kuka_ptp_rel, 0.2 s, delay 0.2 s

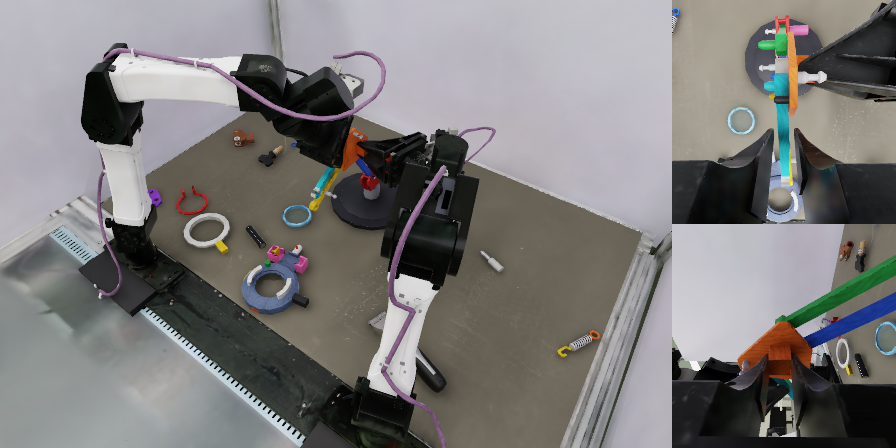R joints 18 109 60 50 -58 89, 380 -12 228, 25 97 0, 1 0 -100, 21. L joints -54 101 99 -56 -38 -43, 312 17 234, 74 1 -67, 1 -100 0, 22. Camera -230 -399 776, 54 42 -73, 60 -80 -1

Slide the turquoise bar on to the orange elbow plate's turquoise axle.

R: GRIP(0.6)
L: PTP_REL {A1 -0.01, A2 -0.02, A3 0.00, A4 -0.06, A5 0.00, A6 -0.01}
L: GRIP(21.6)
